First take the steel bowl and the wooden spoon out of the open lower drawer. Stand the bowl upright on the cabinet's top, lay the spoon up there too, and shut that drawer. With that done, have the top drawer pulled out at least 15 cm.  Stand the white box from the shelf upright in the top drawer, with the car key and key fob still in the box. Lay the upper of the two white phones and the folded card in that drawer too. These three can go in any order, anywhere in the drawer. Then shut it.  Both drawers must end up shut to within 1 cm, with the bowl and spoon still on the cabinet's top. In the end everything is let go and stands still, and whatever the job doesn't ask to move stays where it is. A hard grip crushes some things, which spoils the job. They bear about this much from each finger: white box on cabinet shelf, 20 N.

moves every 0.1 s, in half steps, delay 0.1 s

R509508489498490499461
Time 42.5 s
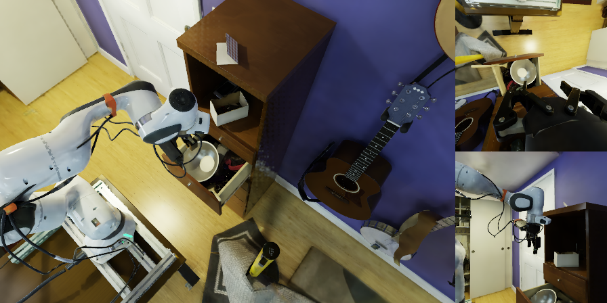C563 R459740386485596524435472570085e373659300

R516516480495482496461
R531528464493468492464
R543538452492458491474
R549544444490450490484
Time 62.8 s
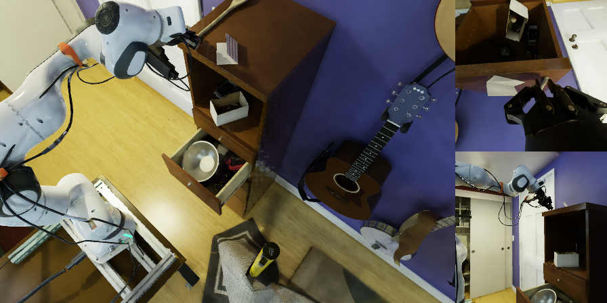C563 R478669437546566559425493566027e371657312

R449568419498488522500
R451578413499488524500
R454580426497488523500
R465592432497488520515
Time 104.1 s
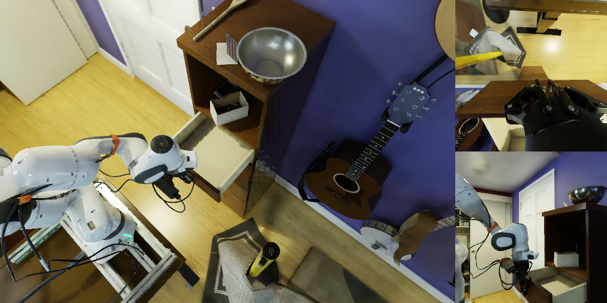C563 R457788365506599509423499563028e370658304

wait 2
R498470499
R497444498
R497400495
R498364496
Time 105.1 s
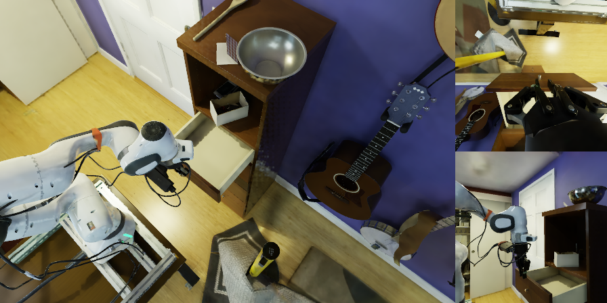C563 R456764364507599508422501563028e355665295

R537356562490482487500
R542362573489480489500
R544364580487478490500
R547366586489478491500
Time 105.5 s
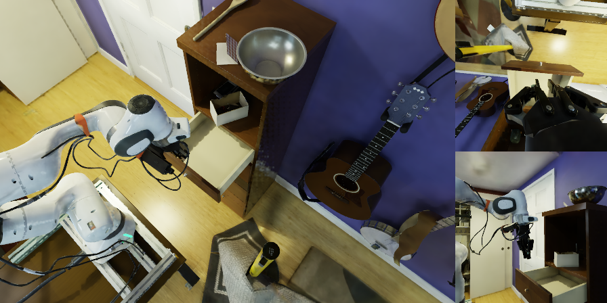C563 R460742369516599505418510557028e353666294

R550368588489476491500
R552368589488474493500
R552368589486474492500
R552368592486474492500
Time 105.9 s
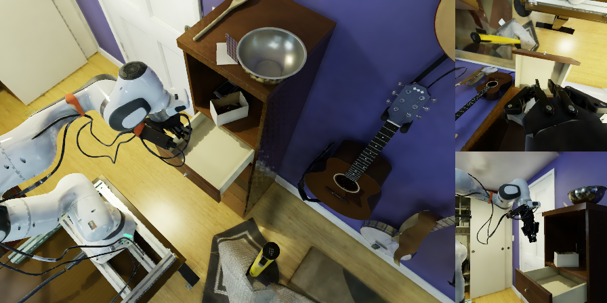C563 R466721378524597502415520549028e358663298

R553368595486472492500
R554370596486472492500
R556370597485472493500
R556370597487472494500
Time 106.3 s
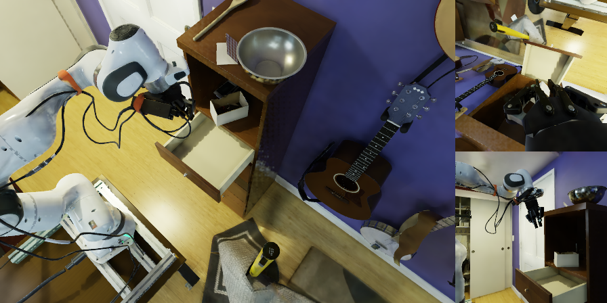C563 R471701386532595499413529540028e365659304

R556372600487472494500
R559372603488472493500
R561376607486472492500
R565380612486470492500
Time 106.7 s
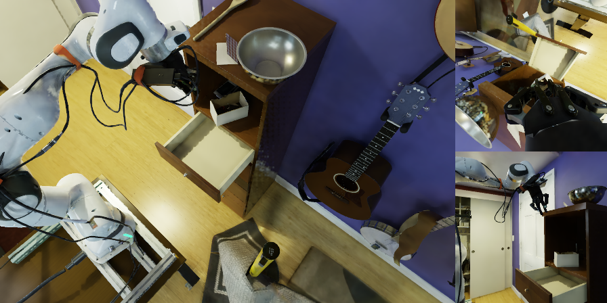C563 R477680395538592497412538529028e374657313

R570392618485470490500
R575402625485468490500
R576430623486470492500
R571454617488472496500
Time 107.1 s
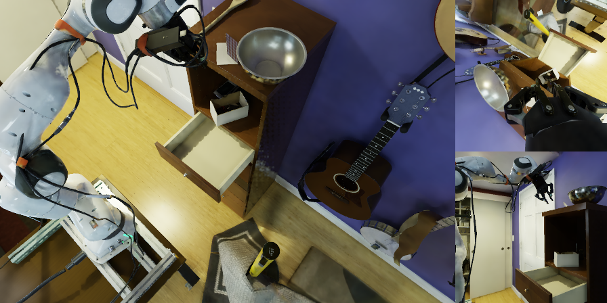C563 R484662405547588495413547517028e385656324

R564474603490476497500
R555486592491478498500
R542492579493480499500
R534500573494482501500
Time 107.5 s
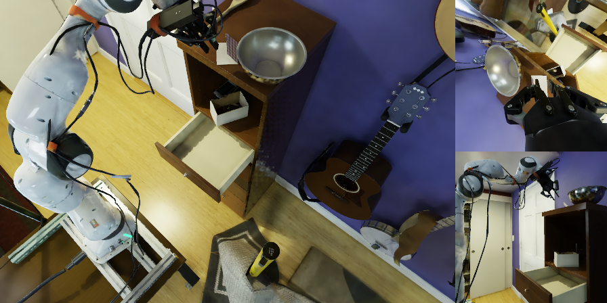C563 R492656414551586495415552509028e395658335

R528506568494482501500
R525510563494484501500
R523514561494484501500
R520514559496484502500
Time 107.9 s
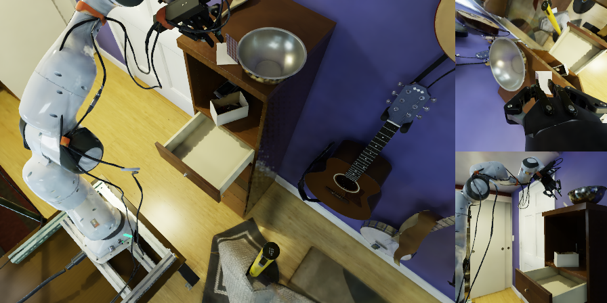C563 R495654418553585495416553505028e400660339

R520516559496484502500
R520516556497486500500
R516516554496486502500
R512518550496488502500
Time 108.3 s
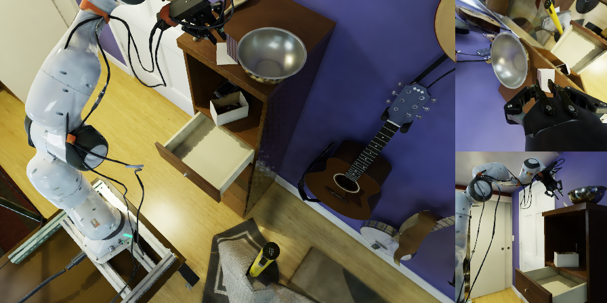C563 R497654420554584495416554503028e401661341

R510518546498488503500
R508518545498488503500
R507518543498488503500
R505518542498488503500
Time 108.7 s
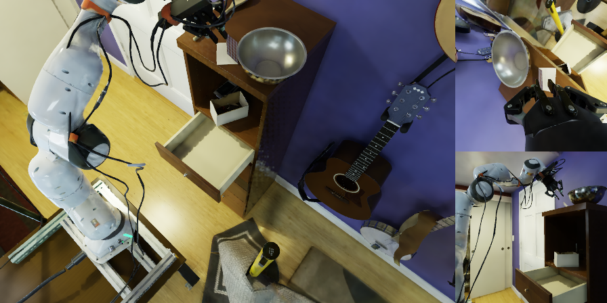C563 R498654421554584495416554502028e402661343

R506518538498490503500
R506514528499494502500
R506506515
R502500504
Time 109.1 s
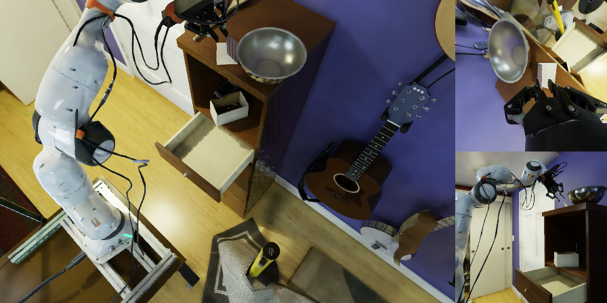C563 R498657426553584496415553497028e404662345

R500494497
R498494496
R498498496
R498502496
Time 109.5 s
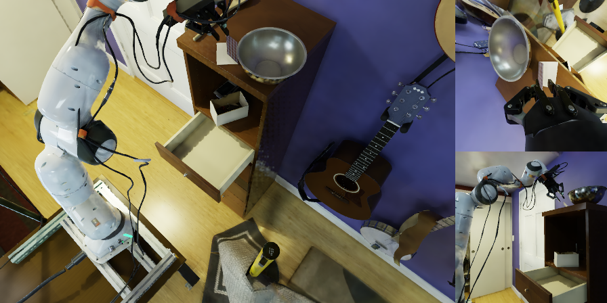C563 R499656426554584497416554497028e405663346

R498502496
R498502496
R498502496
R498502496
R498502496
R507516495
R515530494500498500500
R525544494
R532550495
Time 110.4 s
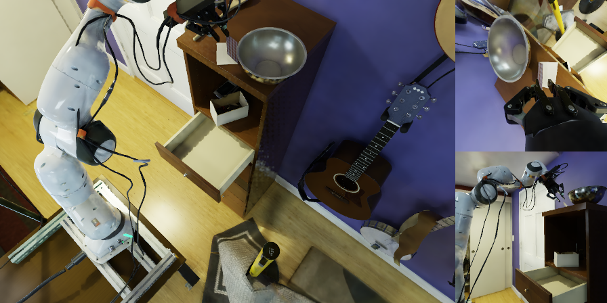C563 R500658426554584496416553497028e404663345

R532552495
R529550495
R518536496
R508522496
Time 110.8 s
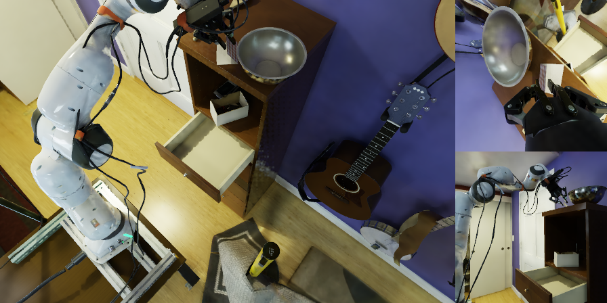C563 R504665426554584495416554495028e404662343

R501510498506498499500
R500502500507498501500
R500502500507498501472
R502502501507500501472
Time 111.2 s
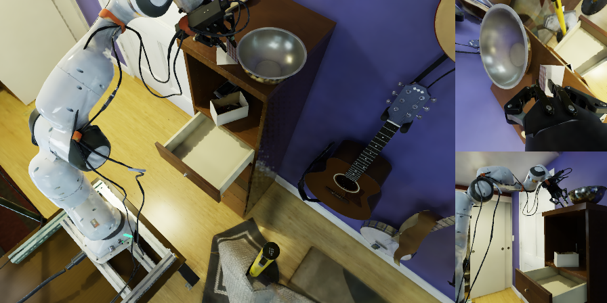C563 R505666425554584496416554495026e403661342

R503502500504500501475
R502502501503500500485
R500502503502500501494
R500502503
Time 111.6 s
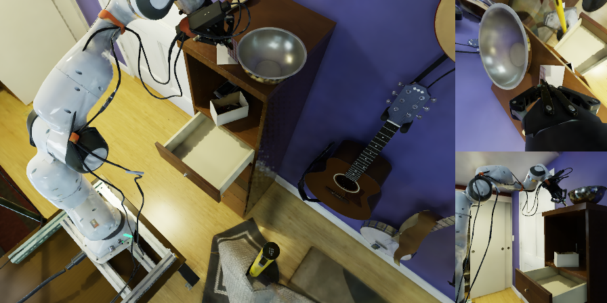C563 R505666425554584498416554496000e402660340

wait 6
R487484487
R475466473
R464452459
R458442447
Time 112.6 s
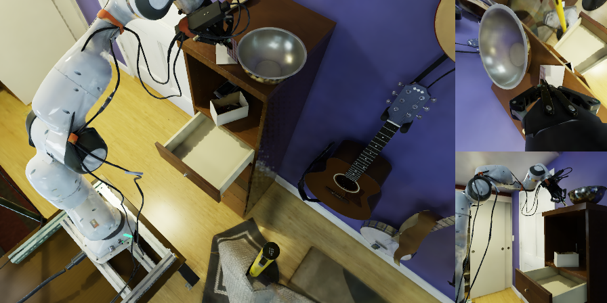C563 R504665424553585499416553496000e401660340

R465454454
R476470469
R488488480
R496498486494498501499
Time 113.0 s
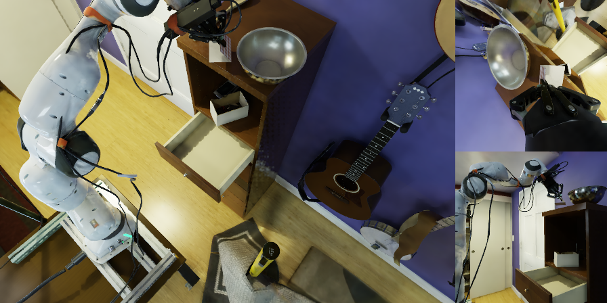C563 R500659420554584499416554498000e398659337

R497500488494498501499
R497500488494498501499
R497500490
R499498492
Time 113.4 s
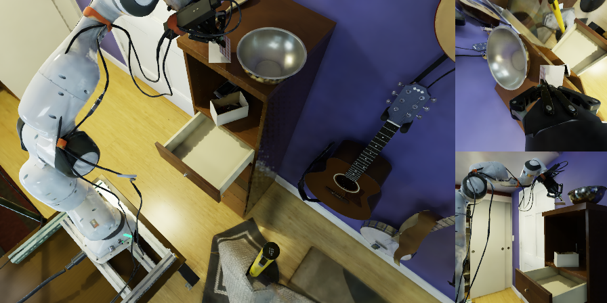C563 R499659419553585499415553497000e398659337

R499498494
R499496494
R500496497
R500496497
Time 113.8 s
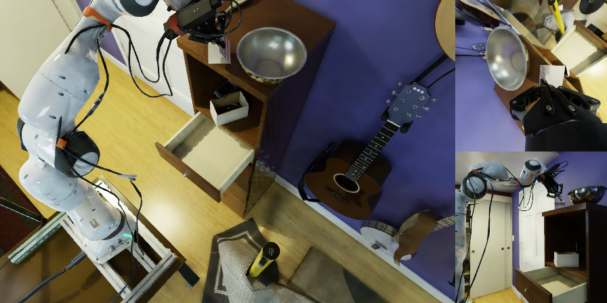C563 R499659419553585498415553496000e398659337

hold
hold
hold
hold
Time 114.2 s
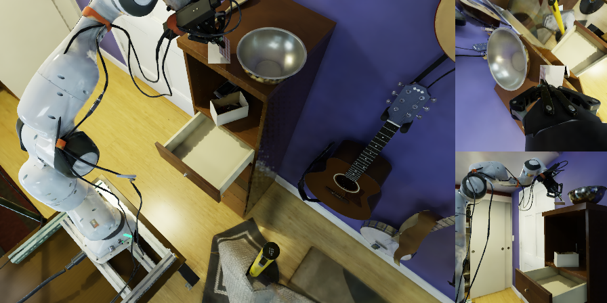C563 R499658418553585498415553496000e398659336

hold
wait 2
R476506481500506500499
R454508461500512500499
R456508463500512500499
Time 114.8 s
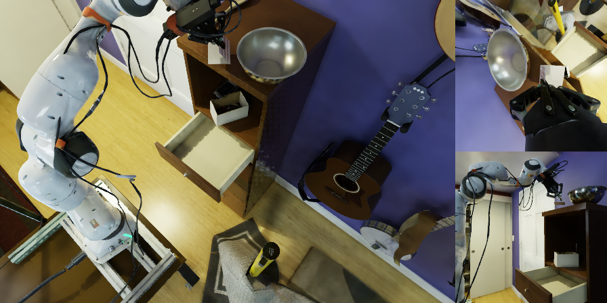C563 R499659417553585497415553496000e397658336

R443508453501516498499
R432512447501518498499
R423516439503522500499
R433514450503518500499
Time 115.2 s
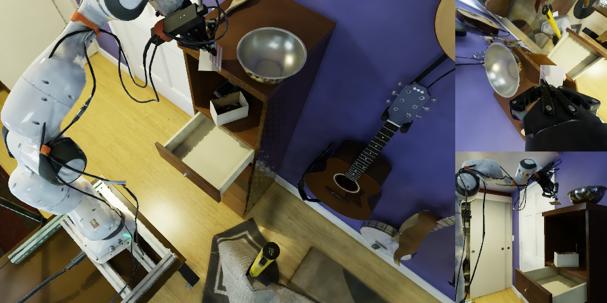C563 R492659410553585493415553501000e391657330

R434524448502520497499
R435538446502522497499
R431550443502526497499
R443542453502522497499
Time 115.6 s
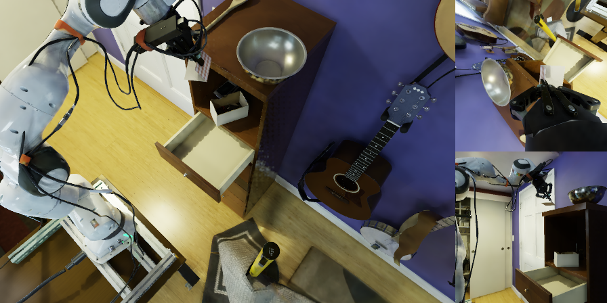C563 R483662402552585489415553509000e384656323

R451554459502520497499
R460568463502522497499
R465584467502524497499
R473572479502518497499
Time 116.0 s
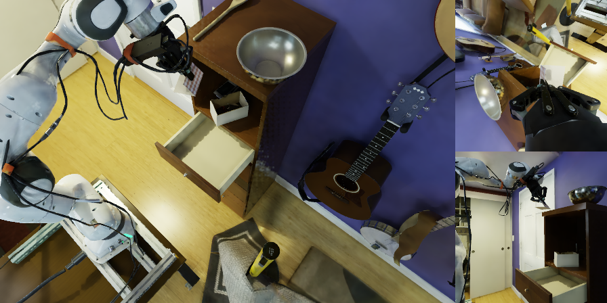C563 R476670395550585483417552517000e377656317

R486576489504516495499
R494580498508514493499
R500590500508516493499
R502574504508512493499
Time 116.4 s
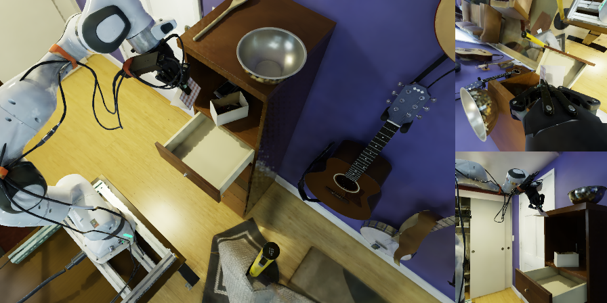C563 R473682392547585477418552524000e373656314

R503576502508514493499
R505578504508514493499
R505586504508516493499
R506570505506512492499
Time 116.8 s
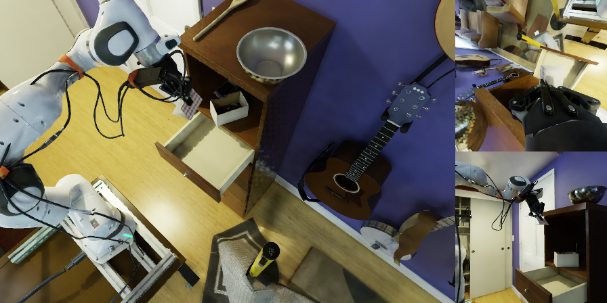C563 R473695391546585474420552529000e372657313

R508572503506512492499
R506576505506514492499
R506584505508516493499
R506570505507512495499
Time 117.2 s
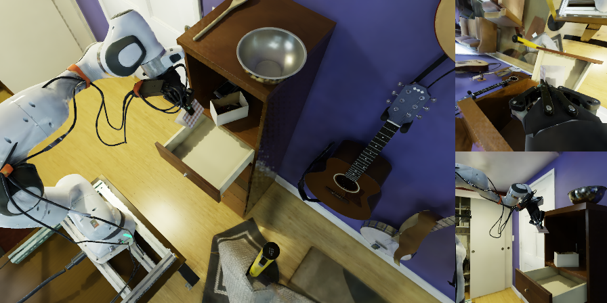C563 R473707390544585471422552534000e372657313

R509572507507512495499
R511576509505514494499
R513586510506516492499
R513574513505514494499
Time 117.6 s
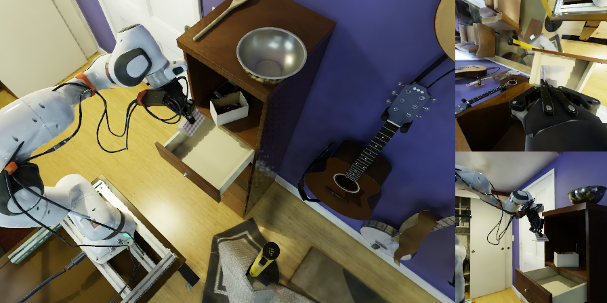C563 R473719389543585469424553539000e372657313

R514578511507514495499
R514580511507514495499
R514588511507516495499
R513574513507514495499
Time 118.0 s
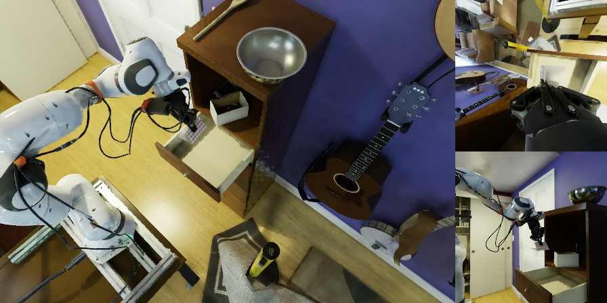C563 R473731388541585466427553544000e374656315

R513576513507514495499
R513580513507514495499
R513588513507514495499
R512574514507512495499
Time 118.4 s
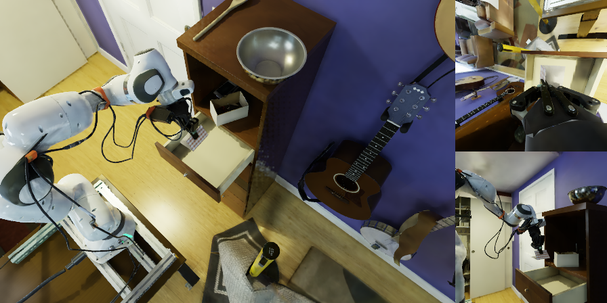C563 R473743387539584463431553548000e377656319

R510578513507510495499
R510582513507510495499
R509592512507510495499
R507576511507508495499
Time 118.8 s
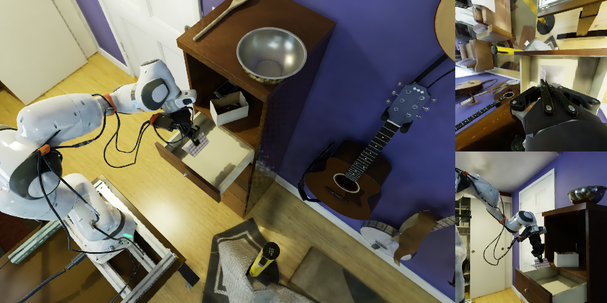C563 R473755387538584461433554551000e381656322

R506580512507506498499
R504582511507506498499
R504590511508506496499
R504578511507506495499
